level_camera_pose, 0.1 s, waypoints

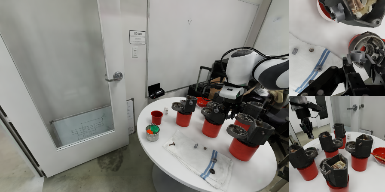R 465 383 506, 22 97 5, 97 -21 -13, 22. Camera 607, 1 46 89, 100 -2 0
R616596376522597505597479487022

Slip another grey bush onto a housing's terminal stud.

R626591376525597502597475498000
